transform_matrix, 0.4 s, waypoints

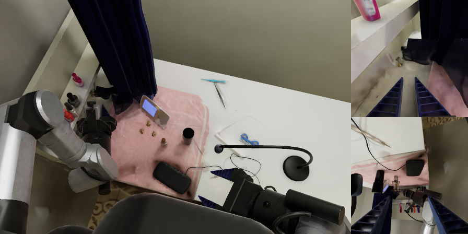R 229 -78 119, 21 69 -69, -96 28 0, 74. L 417 342 23, 86 38 -35, 35 -92 -15, 24. Camera 140 -6 818, 36 9 -93, 23 -97 0
right matrix: -0.194 -0.959 0.207 0.229 -0.665 0.283 0.691 -0.078 -0.721 -0.004 -0.693 0.119; gripper: 0.074
left matrix: 0.379 0.353 0.856 0.417 -0.008 -0.923 0.384 0.342 0.926 -0.152 -0.347 0.023; gripper: 0.024

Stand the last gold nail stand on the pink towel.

right matrix: -0.194 -0.959 0.206 0.229 -0.666 0.283 0.691 -0.078 -0.721 -0.003 -0.693 0.119; gripper: 0.075
left matrix: 0.348 0.456 0.819 0.426 0.025 -0.878 0.478 0.369 0.937 -0.146 -0.316 0.024
